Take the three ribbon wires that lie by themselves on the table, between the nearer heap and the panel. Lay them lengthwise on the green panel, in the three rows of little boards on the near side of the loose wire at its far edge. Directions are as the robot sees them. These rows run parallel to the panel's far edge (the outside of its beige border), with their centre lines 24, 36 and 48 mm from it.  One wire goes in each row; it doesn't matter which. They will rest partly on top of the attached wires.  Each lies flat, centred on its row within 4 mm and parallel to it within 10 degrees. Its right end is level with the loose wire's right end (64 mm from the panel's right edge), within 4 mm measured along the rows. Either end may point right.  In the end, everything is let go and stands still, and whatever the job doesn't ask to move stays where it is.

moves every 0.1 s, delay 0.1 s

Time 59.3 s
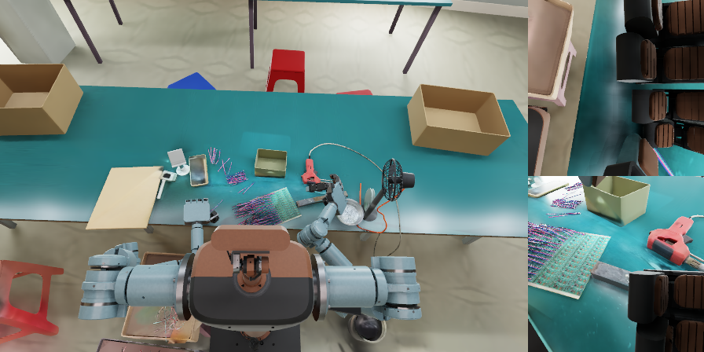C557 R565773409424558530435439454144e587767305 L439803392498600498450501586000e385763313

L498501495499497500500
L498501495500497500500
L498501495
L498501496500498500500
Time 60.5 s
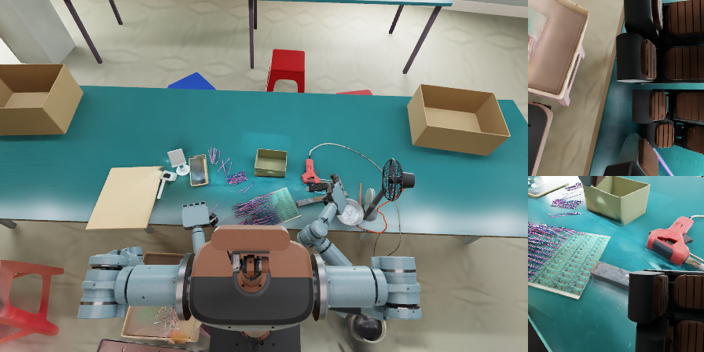C557 R565773409424558530435439454144e587767305 L437803387499600498441501581000e389765309

L499501497499499500500
L499501497
L498501497500498500500
L498501498
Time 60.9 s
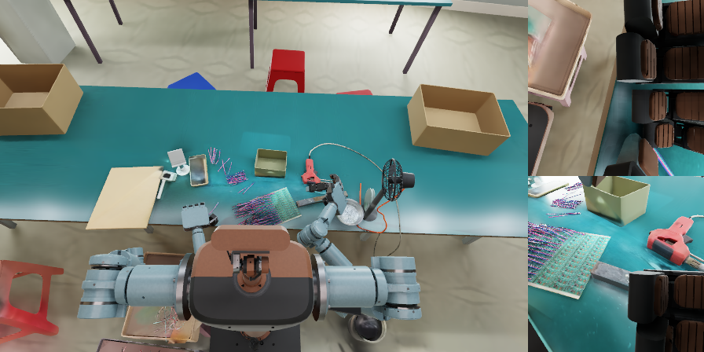C557 R565773409424558530435439454144e587767305 L436803386499600498440501580000e390765309

L499501498
L499501497499498501500
L499501497
hold
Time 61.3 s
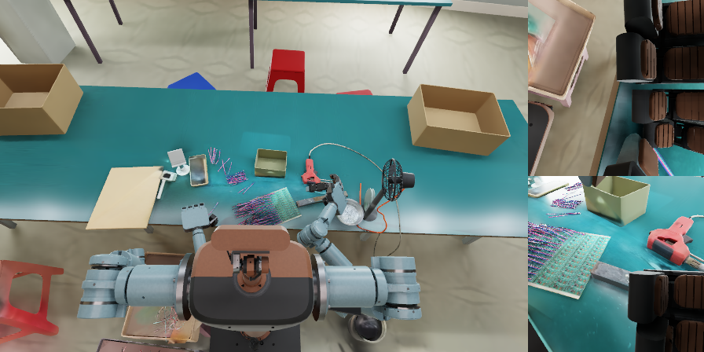C557 R565773409424558530435439454144e587767305 L436803385499600497437501578000e391765308

hold
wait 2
L499494500
L499488500
L502491502500502499500
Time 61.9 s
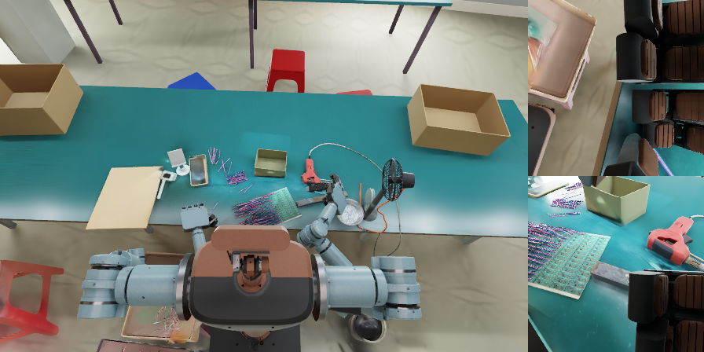C557 R565773409424558530435439454144e587767305 L436802385497600496438502578000e391765308

L503495503500504499500
L503496505500506500500
L504498506500507500500
L504498507501508501500
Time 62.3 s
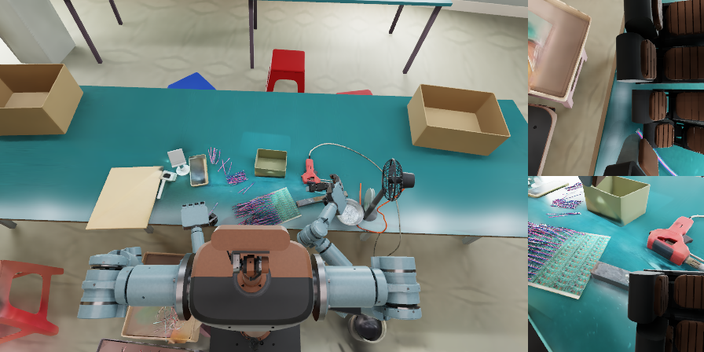C557 R565773409424558530435439454144e587767305 L437800386498600496444502583000e387764310

L505498508500508501500
L504499507500507500500
L503499506500506500500
L503499505500506500500
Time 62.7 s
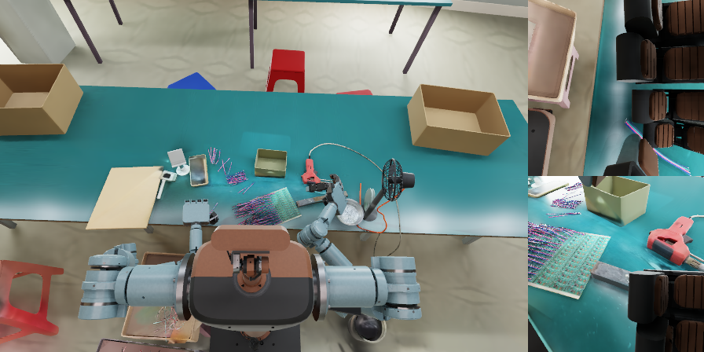C557 R565773409424558530435439454144e587767305 L439800389497600496453502588000e383762312

L503499505500506500500
L502500505500505501500
L503499504500504500500
L502499503500503500500
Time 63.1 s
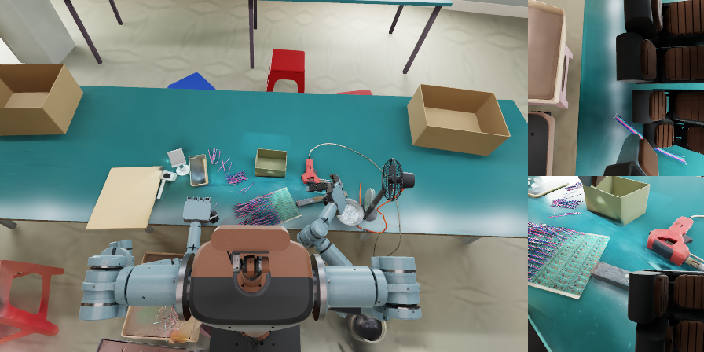C557 R565773409424558530435439454144e587767305 L441800391496600496461502592000e379761314

L501499503500503500500
L501500503500504500500
L502500503500503500500
L501500503500502500500
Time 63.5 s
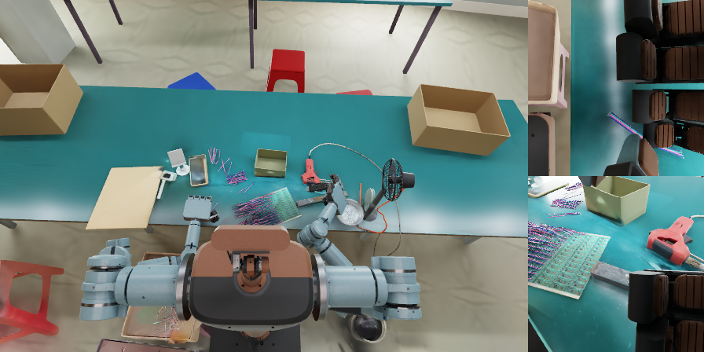C557 R565773409424558530435439454144e587767305 L442800393497600496466502594000e377759316

L501500502500503500500
L501500502
L501499502500502500500
L502499502
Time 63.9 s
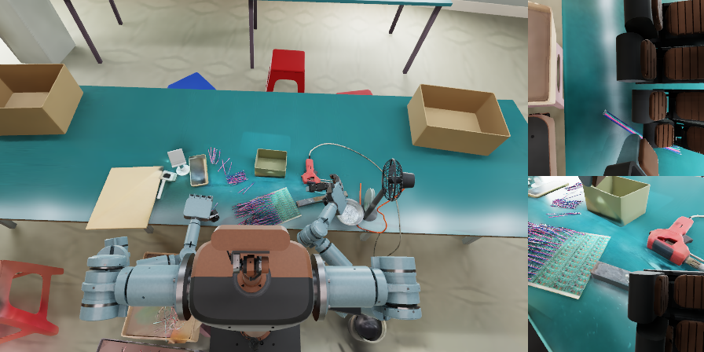C557 R565773409424558530435439454144e587767305 L442800393496600496470503595000e376758317

L501500502501502500500
L501500502500503500500
L500500502
L501500502500502500500
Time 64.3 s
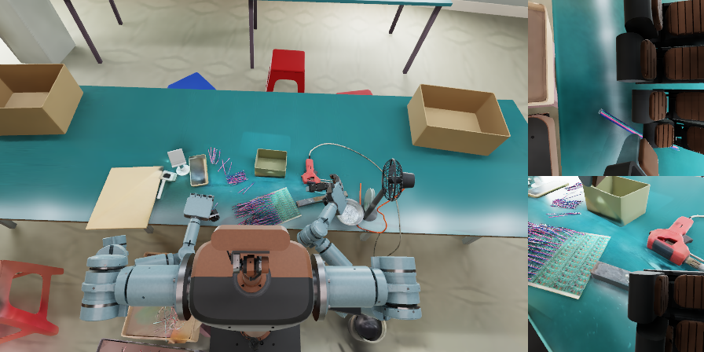C557 R565773409424558530435439454144e587767305 L443800394497600496472503596000e375757318

L501500502
L501499502500502501500
L502499502
L500500502501501500500
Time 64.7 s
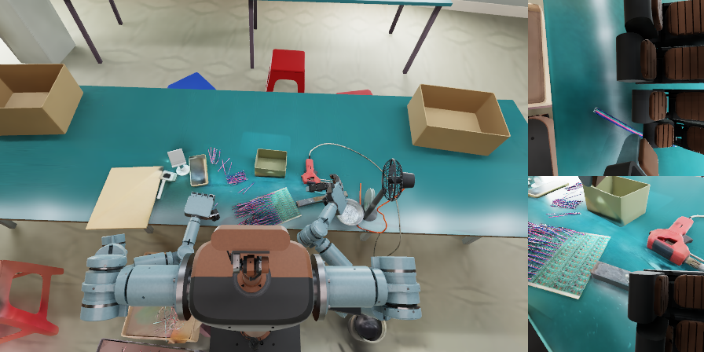C557 R565773409424558530435439454144e587767305 L444800395496600496475503597000e374757319

hold
hold
hold
hold
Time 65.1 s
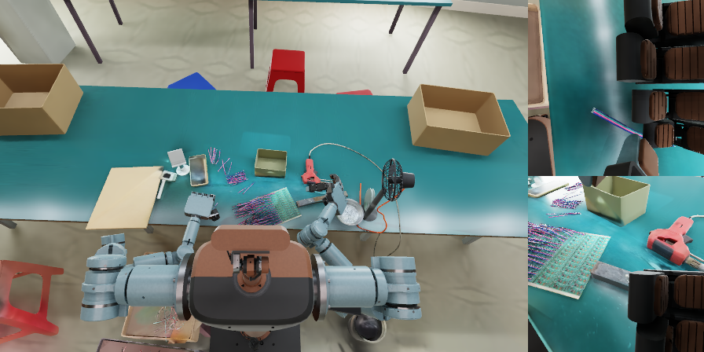C557 R565773409424558530435439454144e587767305 L444800395496600497476502597000e374757319

L502505497
L504510495499501500500
L503507497
L501503499
L500503499
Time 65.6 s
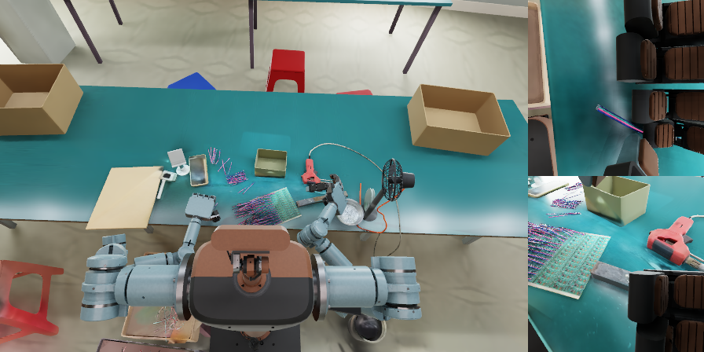C557 R565773409424558530435439454144e587767305 L444802395496600497477502597000e374757319

L500503499
L500503500
L500503500
L500504500
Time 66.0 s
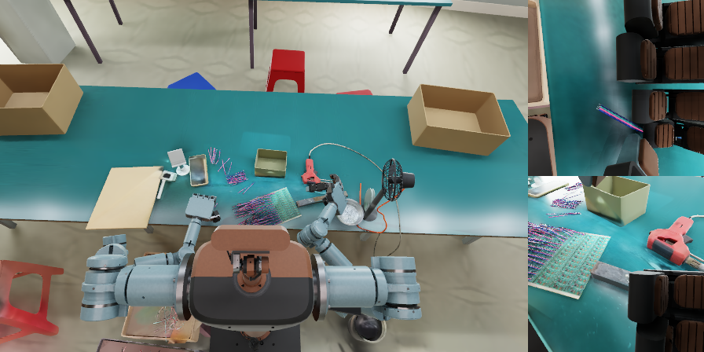C557 R565773409424558530435439454144e587767305 L445802395497600497477502597000e375757319

L500504500
L500503499
L500500500500500500500
L500500500500500500500
